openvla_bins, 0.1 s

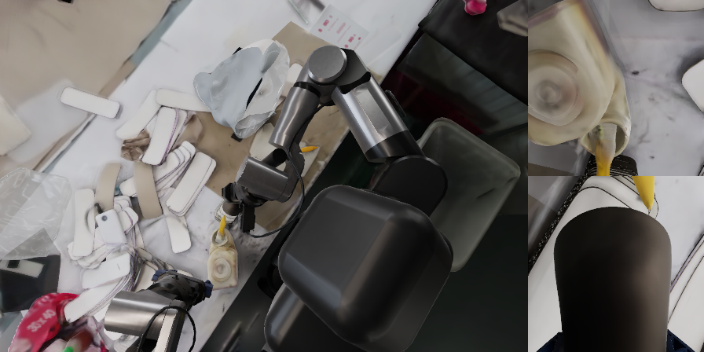R -87 61 836, -33 20 92, -94 -2 -33, 47. L -204 282 740, -1 16 99, -96 -27 4, 89. Camera 1037, 0 -16 -99

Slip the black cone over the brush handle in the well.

127 129 128 128 128 128 78 128 128 128 128 128 128 226
